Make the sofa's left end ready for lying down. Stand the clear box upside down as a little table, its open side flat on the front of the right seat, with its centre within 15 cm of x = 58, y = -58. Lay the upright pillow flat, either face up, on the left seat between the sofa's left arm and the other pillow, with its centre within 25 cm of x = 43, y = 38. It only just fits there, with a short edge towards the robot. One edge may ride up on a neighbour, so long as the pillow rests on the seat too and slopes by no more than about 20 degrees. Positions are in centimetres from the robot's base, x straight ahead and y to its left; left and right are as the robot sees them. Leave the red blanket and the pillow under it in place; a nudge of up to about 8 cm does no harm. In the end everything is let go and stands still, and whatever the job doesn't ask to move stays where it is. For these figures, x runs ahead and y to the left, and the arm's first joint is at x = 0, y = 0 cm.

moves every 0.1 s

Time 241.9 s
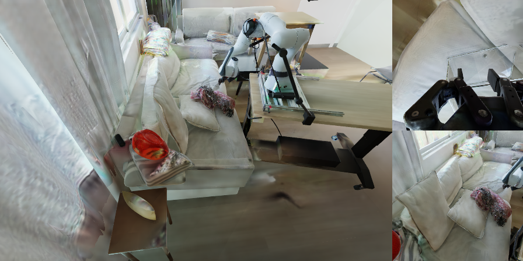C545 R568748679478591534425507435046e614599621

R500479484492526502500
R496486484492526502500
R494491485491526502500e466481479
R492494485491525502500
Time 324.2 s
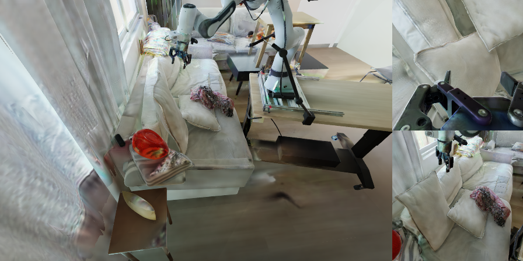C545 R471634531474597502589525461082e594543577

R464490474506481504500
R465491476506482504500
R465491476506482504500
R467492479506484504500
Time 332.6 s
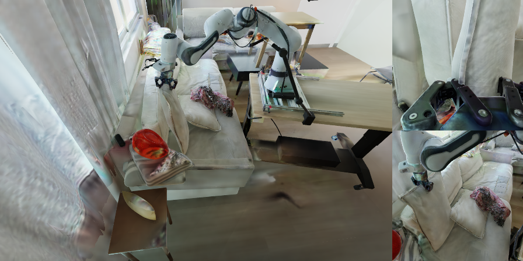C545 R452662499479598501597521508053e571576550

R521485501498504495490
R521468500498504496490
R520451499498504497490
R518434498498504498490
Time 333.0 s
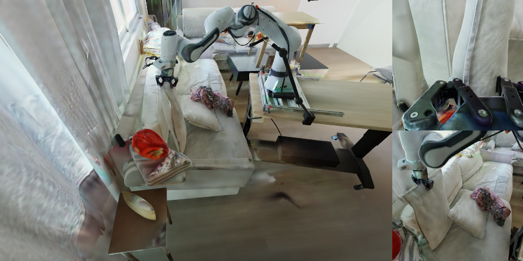C545 R454658499481598501598519507049e571572551

R517423498498505499460
R517418498498505499460
R517418498499504500460
R518419497499504500460e520455499
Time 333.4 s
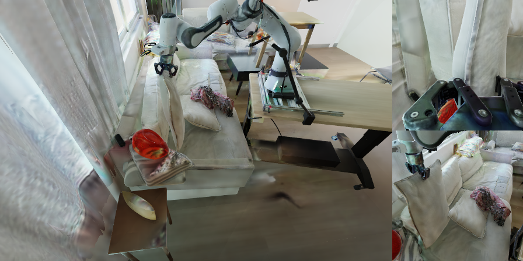C545 R455637498481598501598519505048e575564551

R518421496499504500490e520458497
R521419494499504500490
R522417493499503500490
R525416490499503501490
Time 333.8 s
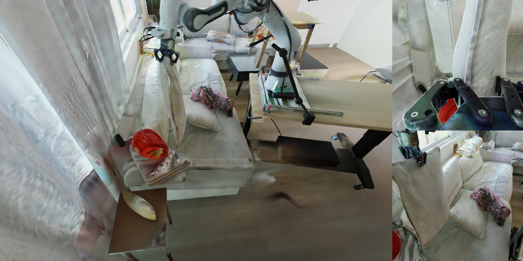C545 R459617497480598501598520503048e579554549

R527415488499503501490
R534425484499503500490
R539435480498503499490
R544456476498503498490
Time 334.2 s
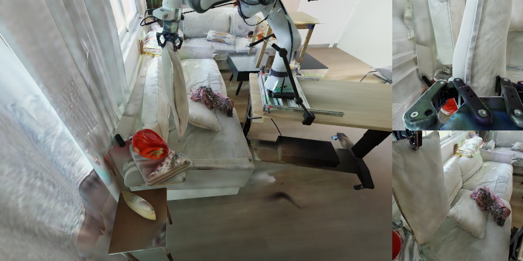C545 R465599493480598502598520503048e584547547

R548474474499503497490
R544487479499503497490e526470502
R544503482500503497490e526471505
R542512485500503497490
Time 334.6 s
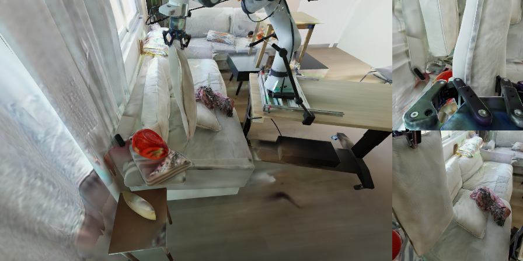C545 R477594483484599500599516502048e588541546

R538517488500503499490
R533526490500503500490
R529531491500503501490
R527534491500503501490
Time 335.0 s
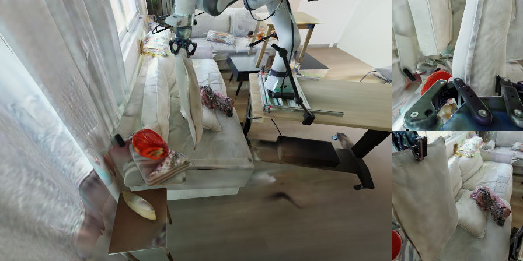C545 R485604479486599502599514503048e591538547

R524537492500503502490
R520538494500503504490
R517539497500503505490
R512527501501503505490
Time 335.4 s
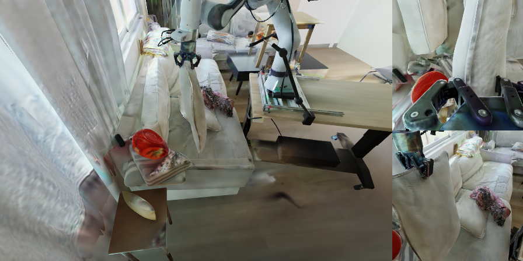C545 R489617475487599501599513502048e591538549

R514526502502504507490e518482500
R516527501502504510490e522480498
R518526500502504511490
R527526499504504514490
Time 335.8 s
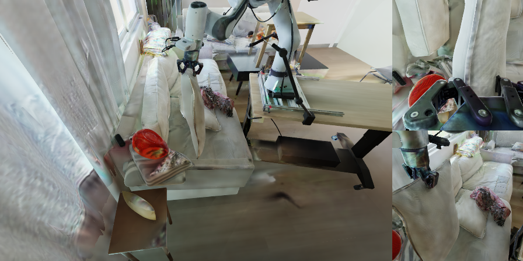C545 R492626474481598503598519502048e593536549

R536530494504504516490
R535524496504504516490
R540517498504504517490
R543511500504504519490
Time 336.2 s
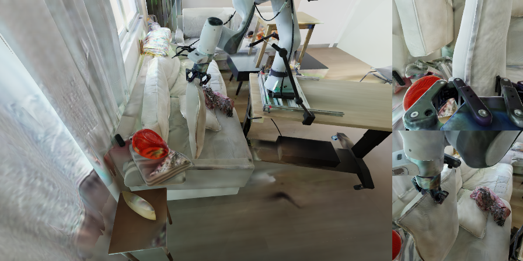C545 R500637470469595507595531502048e597532546

R541505503504504518490
R545504504505505518490
R547504505505505518490
R543502506504505517490
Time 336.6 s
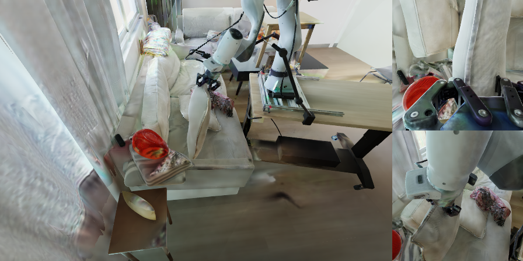C545 R512643468456589512590544501048e604527541

R544504505504504516490
R545506505503504516490
R541505506503504515490
R542509506503504515490
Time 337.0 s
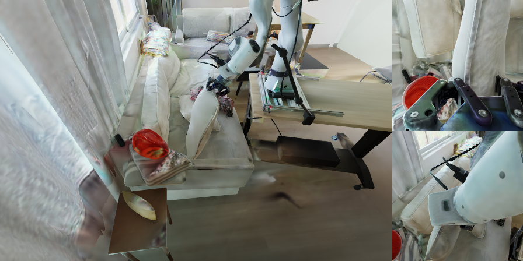C545 R522647466447583516585553501048e609525537

R542510507503504515490
R537509508503504514490
R537512508504505515490
R537515508504505515490
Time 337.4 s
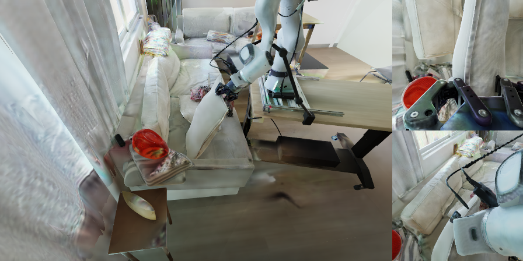C545 R534654465438576520577563501048e611525533

R532515507503504514490
R532521505503504513490
R531526505503504514490
R527525505502504512490e491513476
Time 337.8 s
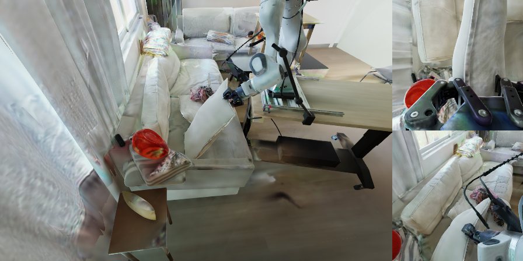C545 R543661465430567525570572501048e609528527

R526530504502504512490e486519472
R524532504502505513490
R519527504502504512490
R517531502502504512490
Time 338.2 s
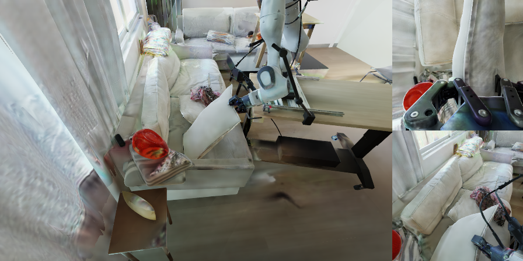C545 R551671465425559530562578502048e603535518

R515534501502505511490
R511528501502505510490
R510534501502505509490
R509540503502506508490
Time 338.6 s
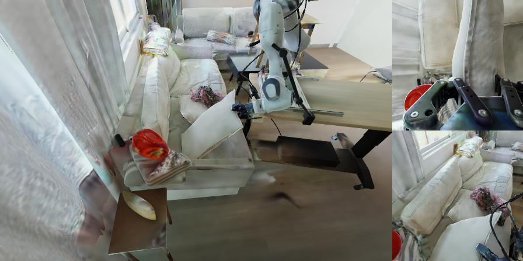C545 R554679464421551534555584501048e599544509

R507537505502505506490
R508544506502506505490
R509550507502506505490
R508543508502505503490
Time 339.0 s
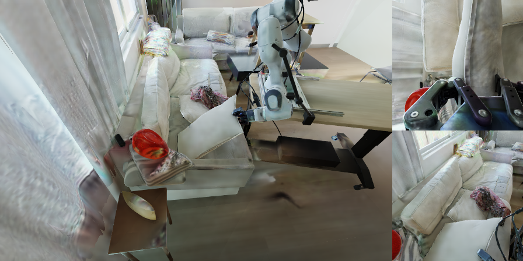C545 R556688464419544539548588502048e597555501

R508549508502505502490
R509553509502506502490
R507543509501505501490
R508548509501506501490e498543479
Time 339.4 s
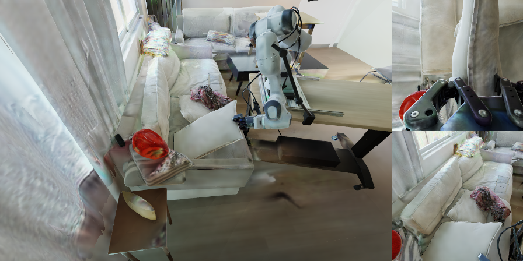C545 R557698464418540542545590502047e596566494

R509551509501506502490e501547479
R508541508501506501490
R511545509502506501490
R513549510502507500490
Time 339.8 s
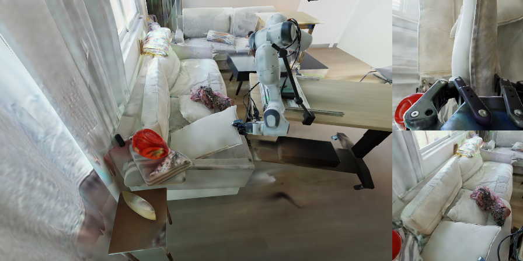C545 R558708464418535545540591502046e597577488

R514555511502508500490
R515560512502509500490
R516562513502509499490
R517562514502509499490
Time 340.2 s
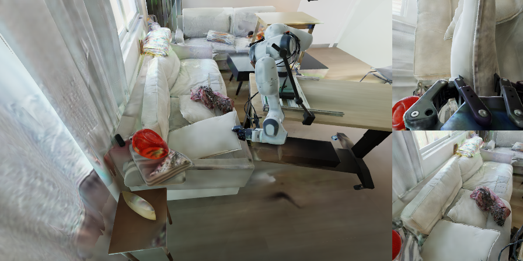C545 R560720464418531548537593503046e599590484

R516560514501509498490
R516557514501509498490
R516556514501508497490e516547493
R517556515501508495490e517544494
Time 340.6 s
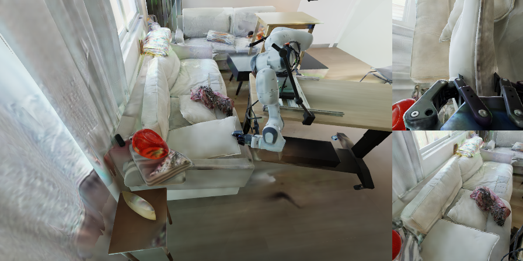C545 R561730465418525551531595503046e603603481

R516548514500508494490
R516548514499507493490
R515547514499507492490
R514546515499507491490
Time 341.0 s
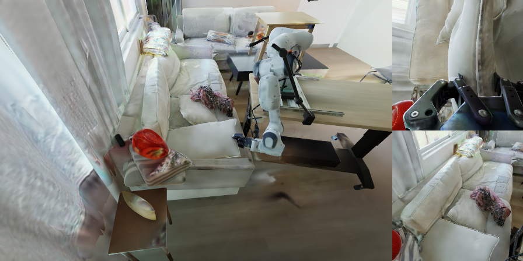C545 R562736465418522553528596503047e608611479

R514542515499507491490e507520501
R514540515499506490490e508517500
R515538514499506490490
R515537513499505490490
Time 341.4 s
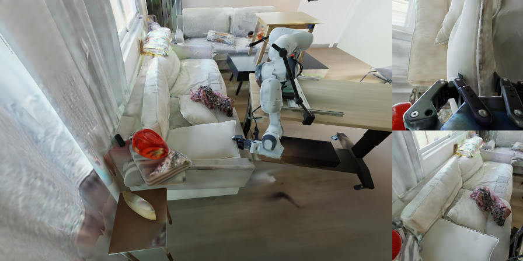C545 R563740466419521554527596503047e612615478

R515538513499506489490
R514536513499505489490
R513536514499505489490e504511501
R513536514499505489490e506511501
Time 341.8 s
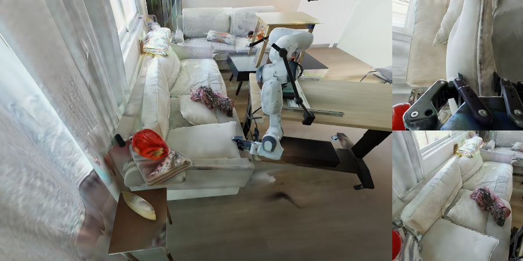C545 R563742466419521555526596503048e614617478

R513534513499505489490
R513531513499505489490
R513530513500504488490
R512529514500504488490
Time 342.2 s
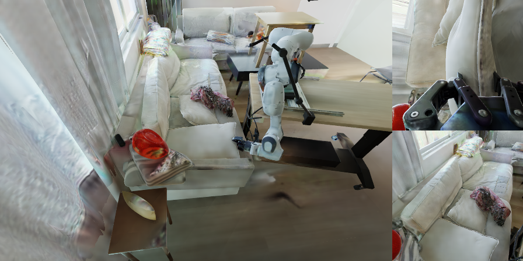C545 R563743466419520555526597502048e616618477

R512528514500504488490
R512528514500504488490
R512528514500504488490
R512528514500504488490
R504516506500502494514
R496505499501500500513
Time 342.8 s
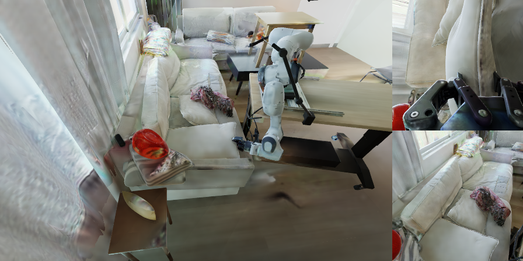C545 R563743465419520555526597502050e616619477

R500504497501500500513
R506504498501501499508
R518504496
R526501492e520500491
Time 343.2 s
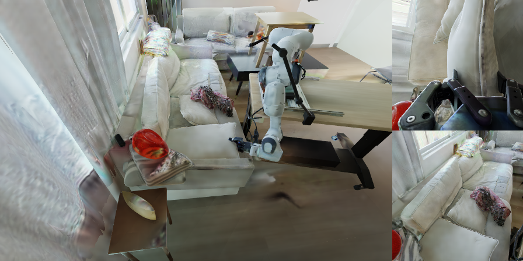C545 R562743463418519554524597502061e618620477

R532496488501502497500e521492489
R536492487501501495500
R531480491500500490500
R524468499500501486500
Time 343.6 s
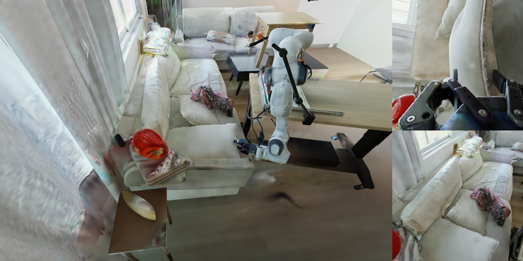C545 R570740456417520552525597502061e623617474

R517456505500501480500
R514448510499502476500
R513451515499502478500
R513458519499502481500e472418510
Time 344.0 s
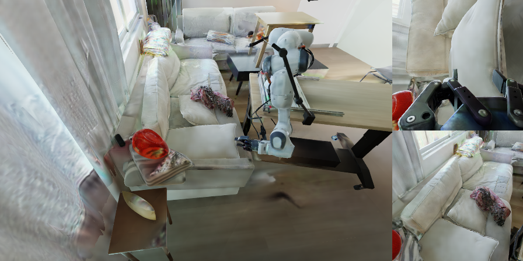C545 R569728452421532552538592501061e617600473

R516474522499501485500e483441509
R519489523500501489500
R520498522501501491500
R518503520501502493500
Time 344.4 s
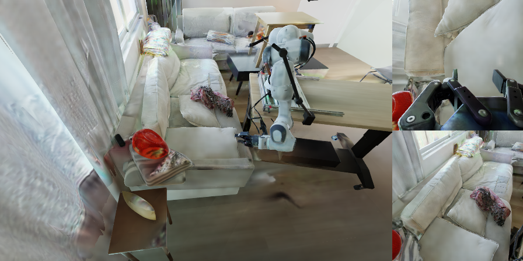C545 R570723453422537551543590502061e614590474

R516504518500502493500
R514504516500502494500
R512502514500502495500
R508500511500502496500
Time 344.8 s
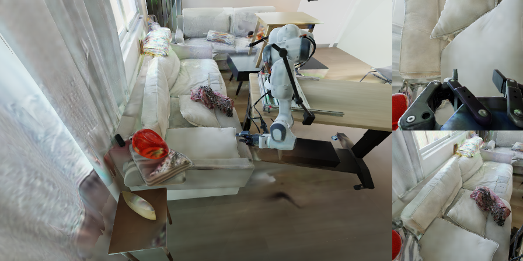C545 R573724456424540552547588501061e614588475

R505500507
R503500503
hold
hold
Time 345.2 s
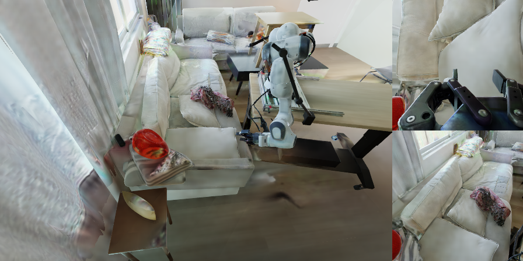C545 R574723458426541553549587501061e613586475

R501502499
hold
hold
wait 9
R499500498
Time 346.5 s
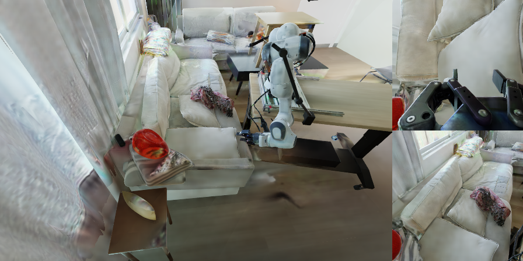C545 R574724458426542553549587500061e613586475

R499500498
R499499498
hold
hold
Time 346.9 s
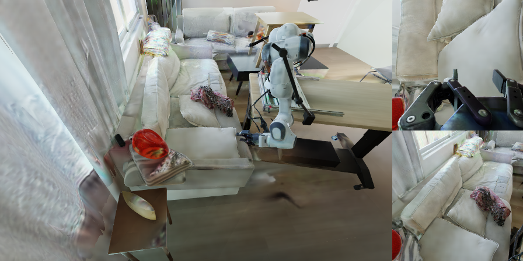C545 R574724458426542553549587500061e613587475

hold
hold
hold
hold
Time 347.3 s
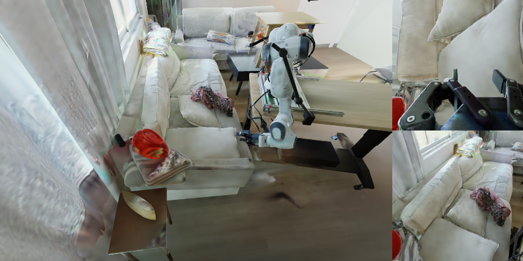C545 R574724458426541553549587500061e613587475

hold
hold
hold
hold
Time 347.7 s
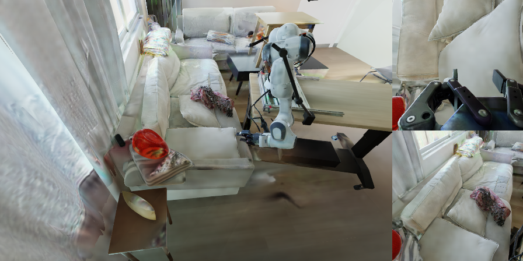C545 R574724458426541553549587501061e613587475

hold
hold
hold
hold
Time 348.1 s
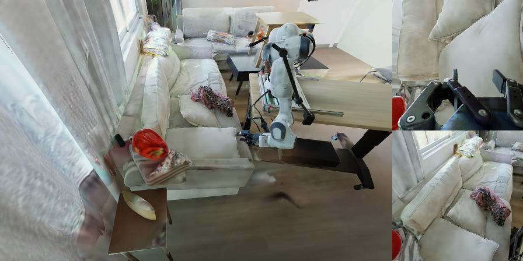C545 R574723458426541553549587501061e613587475

done
